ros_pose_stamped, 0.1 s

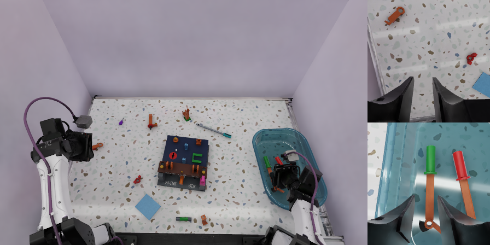R 274 -369 80, 82 13 -56, 16 -99 1, 34. L 291 393 219, 57 -8 -82, -13 -99 0, 29. Camera -94 14 996, 56 1 -83, 1 -100 -1
right_pose: {position: {x: 0.2739, y: -0.3686, z: 0.0799}, orientation: {x: -0.881, y: -0.075, z: -0.467, w: 0.034}}
right_gripper: {position: 0.0335}
left_pose: {position: {x: 0.2906, y: 0.3927, z: 0.2193}, orientation: {x: 0.952, y: -0.061, z: 0.298, w: 0.021}}
left_gripper: {position: 0.0286}

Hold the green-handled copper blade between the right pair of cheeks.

right_pose: {position: {x: 0.2783, y: -0.3746, z: 0.0685}, orientation: {x: -0.876, y: -0.073, z: -0.476, w: 0.025}}
right_gripper: {position: 0.0346}
left_pose: {position: {x: 0.2908, y: 0.3928, z: 0.2194}, orientation: {x: 0.952, y: -0.060, z: 0.299, w: 0.021}}
left_gripper: {position: 0.0293}
